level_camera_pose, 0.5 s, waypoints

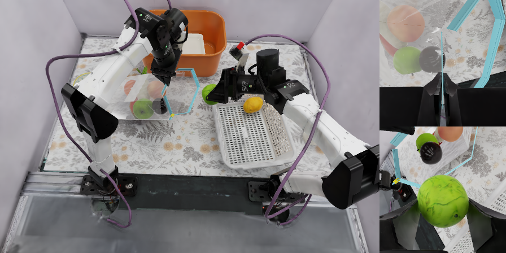R 92 614 438, -83 42 36, 55 54 64, 62. L -60 607 482, 13 95 28, 94 -3 -33, 1. Camera 853, 2 89 46, 100 -2 0
R523653360417542536555554564062 L485652370513595528594497467001

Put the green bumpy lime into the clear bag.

R507653364417542536555554564022 L485652370514595529594496467000
